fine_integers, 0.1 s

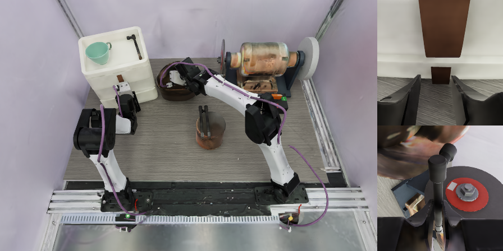R 496 -36 161, 77 -8 -63, 63 -5 78, 11. L 461 327 38, 90 24 -36, 26 -97 -1, 37. Camera -175 30 909, 49 2 -87, -4 -100 -4
49588,-3641,16087,17481,15991,7512,1098,46141,32709,3809,-24505,-3071,-16774,3744

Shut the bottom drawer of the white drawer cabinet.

49581,-3641,16113,17480,15992,7511,0,46783,32354,4645,-24297,-2800,-17395,3816
